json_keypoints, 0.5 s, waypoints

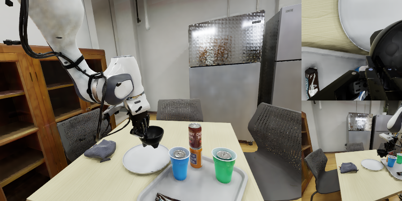R 516 -114 201, 25 -2 -97, 96 -15 25, 6. Camera -12 -339 501, 92 32 -24, 30 -95 -10
{"arm": {"points": [486.1, -110.8, 317.0, 503.3, -111.6, 197.5, 528.6, -115.5, 204.1]}}

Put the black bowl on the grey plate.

{"arm": {"points": [540.1, -64.0, 208.1, 559.3, -66.5, 89.3, 578.8, -69.8, 94.2]}}
